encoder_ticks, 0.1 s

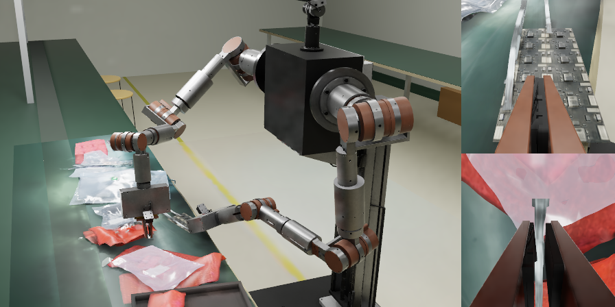R joints -39 92 51 -58 37 92 -41, 587 -27 56, 0 17 -99, 100 -2 0, 6. L joints -82 -99 151 -94 17 34 -7, 416 -105 24, 34 -81 -47, -92 -38 -1, 0. Torso joints 542. Base. Camera 843 1458 858, -31 -89 -34, -94 33 0
1599,3089,2623,1384,2468,3099,1577,6,1112,925,3762,983,2241,2433,1970,0,542,0,0,2048

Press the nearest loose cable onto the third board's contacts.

1611,3108,2624,1410,2461,3094,1577,1,1112,925,3762,983,2241,2433,1970,0,542,0,0,2048
